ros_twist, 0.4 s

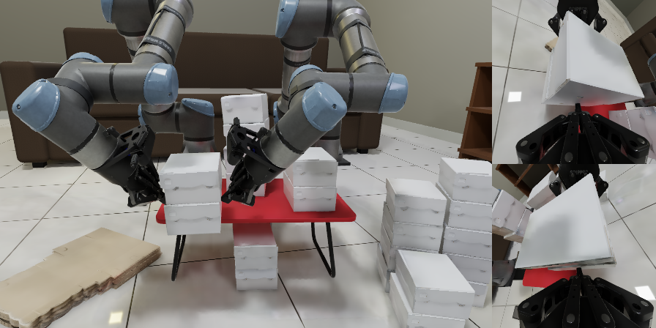R 530 -315 292, -38 57 -73, 87 -5 -50, 0. L 541 -176 294, -45 -52 -73, -87 5 50, 1. Camera 1203 -216 569, -95 12 -28, 12 99 1

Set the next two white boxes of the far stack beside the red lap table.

right_twist: {linear: {x: 0.048, y: 0.003, z: -0.018}, angular: {x: 0.00, y: 0.00, z: 0.00}}
right_gripper: {position: 0.000}
left_twist: {linear: {x: 0.049, y: 0.002, z: -0.017}, angular: {x: 0.00, y: 0.00, z: -0.02}}
left_gripper: {position: 0.000}
